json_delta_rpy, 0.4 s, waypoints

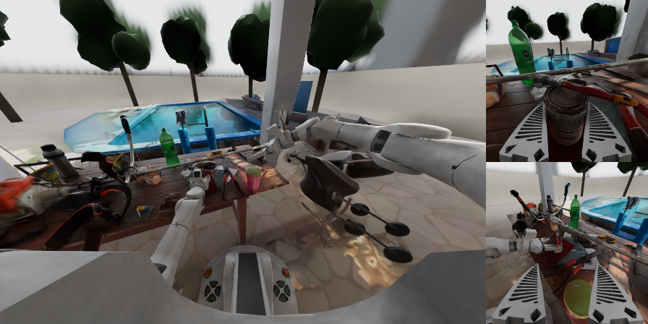R 463 -30 276, 27 79 -54, 94 -33 0, 119. L 496 305 89, 92 23 -32, 22 -97 -5, 92. Base. Camera -239 23 634, 86 0 -50, 0 -100 0

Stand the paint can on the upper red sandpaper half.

{"right": {"position": {"x": 0.4, "y": -0.3, "z": -1.1}, "rotation": {"roll": -0.2, "pitch": 0.3, "yaw": 0.0}}, "left": {"position": {"x": 0.2, "y": 0.0, "z": 0.0}, "rotation": {"roll": 0.0, "pitch": 0.3, "yaw": -0.1}, "grip": 1.00}, "base": {"forward": -0.2, "left": 0.0, "turn_left": 0.0}}
